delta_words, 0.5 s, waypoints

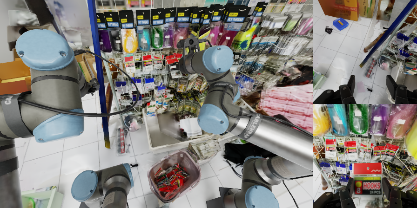R 102 357 573, -26 55 79, 95 -1 32, 60. L -282 369 357, -30 83 47, 80 -5 60, 64. Camera 1274, 2 75 66, 100 -2 0

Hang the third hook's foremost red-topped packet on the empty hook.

R right 113 down 4 near 19 tipaway 17 cw 7 tipleft 5 close 10 L right 0 tipaway 0 open 1
